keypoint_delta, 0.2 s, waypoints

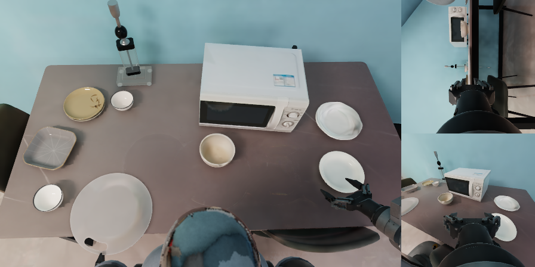R 467 867 290, -33 60 73, 92 4 39, 103. L -352 1120 82, 4 1 100, 0 100 -1, 30. Camera 1121, 2 87 48, 100 -2 0

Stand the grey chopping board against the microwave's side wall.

L503500525501493501501502500
